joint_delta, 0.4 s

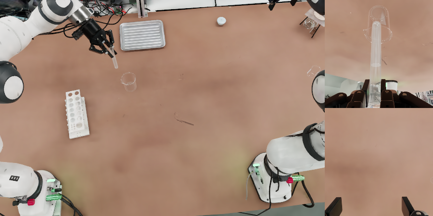R joints -2 1 0 -91 0 90 -11, 549 -545 452, -3 0 -100, 17 -99 -1, 88. L joints -12 37 -12 -80 -37 92 -58, 532 149 252, -53 -56 -64, 73 -69 0, 18. Camera -163 -25 1223, 39 -3 -92, -8 -100 -1

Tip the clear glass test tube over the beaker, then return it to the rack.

L436429519421591612455482
